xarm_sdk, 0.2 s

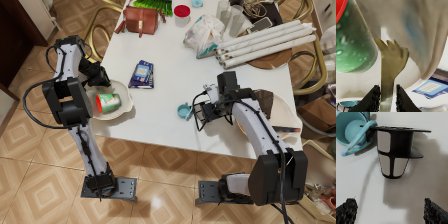R 293 -167 129, 29 15 -94, 42 -91 -1, 65. L 426 286 119, 9 -39 -92, 97 25 -1, 19. Camera -91 6 858, 46 0 -89, 4 -100 1
right.set_servo_cartesian([293.3, -167.1, 128.6, -179.4, -19.2, 24.8])
right.set_gripper_position(587)
left.set_servo_cartesian([426.2, 285.8, 118.7, -179.3, 23.8, 104.8])
left.set_gripper_position(169)

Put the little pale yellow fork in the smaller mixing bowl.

right.set_gripper_position(593)
left.set_servo_cartesian([426.1, 285.7, 112.2, -179.1, 23.8, 104.8])
left.set_gripper_position(116)
